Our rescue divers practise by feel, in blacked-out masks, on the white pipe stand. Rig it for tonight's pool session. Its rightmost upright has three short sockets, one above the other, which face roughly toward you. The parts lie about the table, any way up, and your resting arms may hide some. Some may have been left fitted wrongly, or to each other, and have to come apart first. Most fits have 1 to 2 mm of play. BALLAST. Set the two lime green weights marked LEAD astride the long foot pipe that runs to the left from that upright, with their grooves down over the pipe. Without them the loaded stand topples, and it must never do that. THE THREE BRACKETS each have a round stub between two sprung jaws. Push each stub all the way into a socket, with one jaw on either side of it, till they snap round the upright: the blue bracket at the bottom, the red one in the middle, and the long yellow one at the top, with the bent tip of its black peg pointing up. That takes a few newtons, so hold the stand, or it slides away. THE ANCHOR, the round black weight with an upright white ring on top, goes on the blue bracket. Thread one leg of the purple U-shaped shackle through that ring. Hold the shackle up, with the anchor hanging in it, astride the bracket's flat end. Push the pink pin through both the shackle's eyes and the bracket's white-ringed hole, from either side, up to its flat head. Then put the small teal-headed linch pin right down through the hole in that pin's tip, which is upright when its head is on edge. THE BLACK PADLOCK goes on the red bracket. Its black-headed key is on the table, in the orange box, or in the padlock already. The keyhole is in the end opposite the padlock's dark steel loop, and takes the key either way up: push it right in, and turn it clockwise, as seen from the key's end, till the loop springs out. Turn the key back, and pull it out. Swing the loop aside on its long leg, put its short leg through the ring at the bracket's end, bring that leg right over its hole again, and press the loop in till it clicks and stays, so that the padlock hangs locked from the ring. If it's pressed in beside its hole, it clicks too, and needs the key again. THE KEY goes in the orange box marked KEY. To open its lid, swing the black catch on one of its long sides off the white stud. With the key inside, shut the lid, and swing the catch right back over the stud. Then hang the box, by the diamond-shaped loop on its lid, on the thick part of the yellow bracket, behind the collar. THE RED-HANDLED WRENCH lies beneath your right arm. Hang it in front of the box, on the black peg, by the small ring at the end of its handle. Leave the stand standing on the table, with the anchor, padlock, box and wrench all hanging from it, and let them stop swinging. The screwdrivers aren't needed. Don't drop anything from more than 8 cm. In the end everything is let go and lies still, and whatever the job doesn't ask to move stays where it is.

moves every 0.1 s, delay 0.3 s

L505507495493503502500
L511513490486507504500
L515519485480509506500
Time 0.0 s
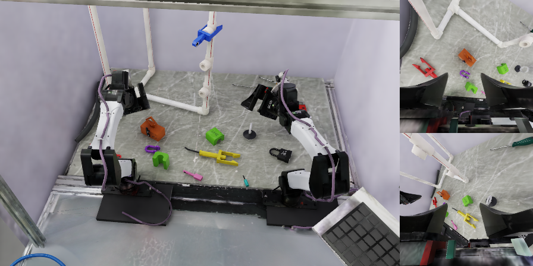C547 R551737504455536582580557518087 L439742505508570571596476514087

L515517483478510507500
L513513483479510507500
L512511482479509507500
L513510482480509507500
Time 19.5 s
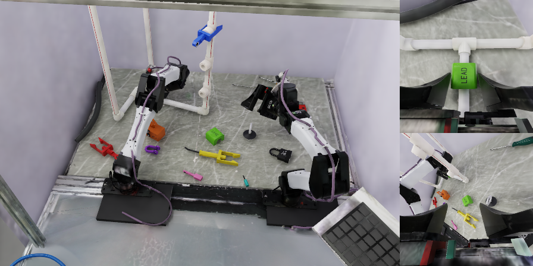C547 R551737504455537582580557518087 L440787573419550531536500593076

L519460474491505498500
L504469463483508497500
L496479455477512495500
L495469457479515492500
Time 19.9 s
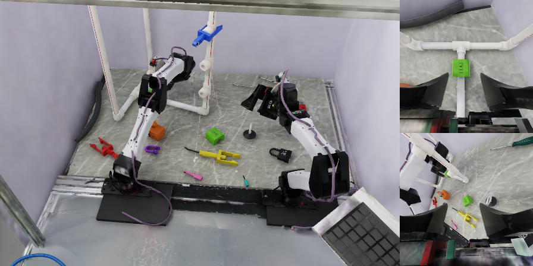C547 R551737504455537582580557518087 L450769573422551536538494592084

L501465463484518489500
L505472466486521488500
L508486468486523489500
L512495470486524490500
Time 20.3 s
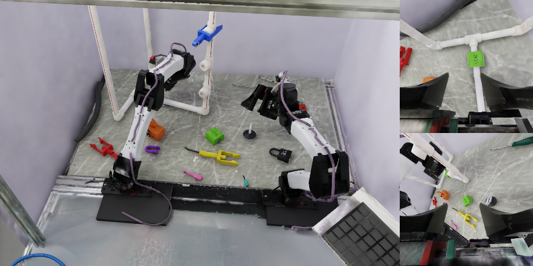C547 R551737504455537582580557518087 L449763557429562532549513586084

L516500473488526490500
L519501475489527490500
L522502476491528490500
L525501479493529490500
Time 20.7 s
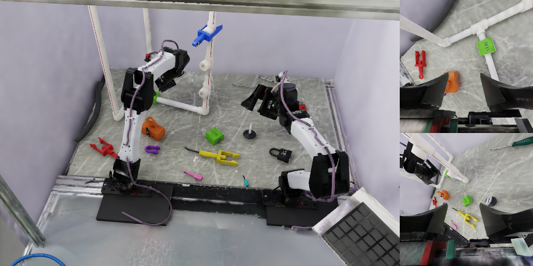C547 R551737504455537582580557518087 L449759544441574533566521572084

L528504482494529491500
L529506484495529491500
L531507487496530492500
L532508487496530492500
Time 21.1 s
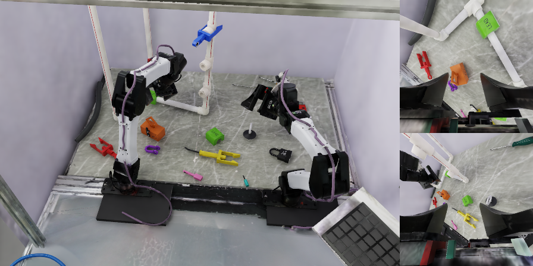C547 R551737504455537582580557518087 L454759534456582537583521551084

L535507489498530492500
L536507491498530492500
L538507493499530492500
L540506494500531492500
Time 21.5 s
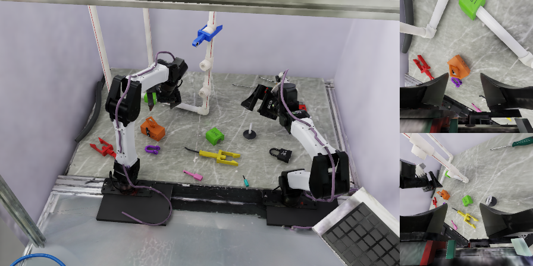C547 R551737504455537582580557518087 L460762527472587541595519526084

L542506495500531491500
L545506494501531491500
L547505496501531491500
L549505495502530492500
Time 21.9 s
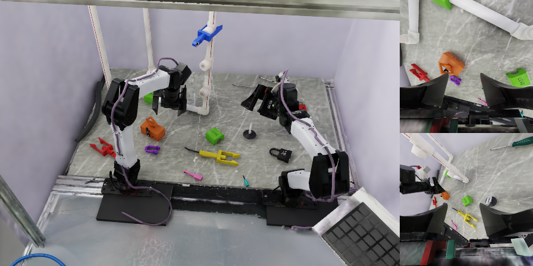C547 R551737504455537582580557518087 L469765521488590542599514498084

L552504495502530492500
L553505495502530491500
L556505494502530491500
L556508494502530492500
